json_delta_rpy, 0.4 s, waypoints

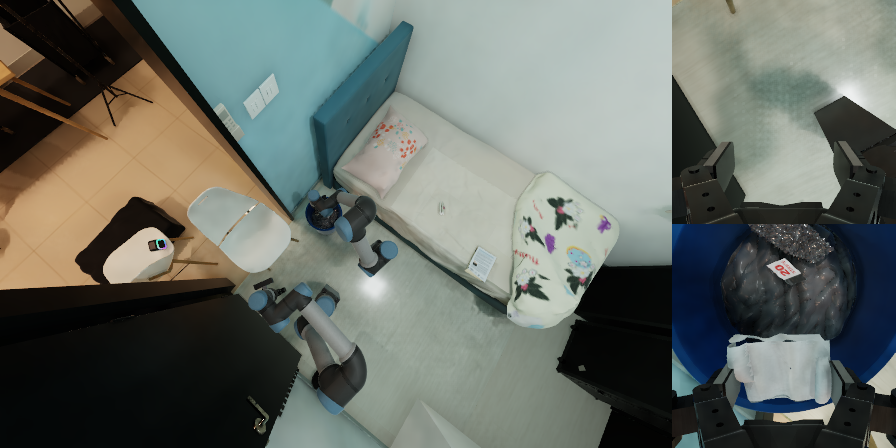R 564 -121 418, 0 0 -100, -82 57 0, 58. L 233 403 757, 0 0 -100, -29 -96 0, 66. Camera 113 84 1964, 17 -15 -97, -65 -76 1

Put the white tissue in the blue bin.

{"right": {"position": {"x": -7.5, "y": -3.6, "z": -135.6}, "rotation": {"roll": 0.0, "pitch": 0.1, "yaw": 0.0}, "grip": 0.41}, "left": {"position": {"x": -0.1, "y": 0.0, "z": -0.1}, "rotation": {"roll": 0.1, "pitch": 0.0, "yaw": 0.0}, "grip": 0.78}}
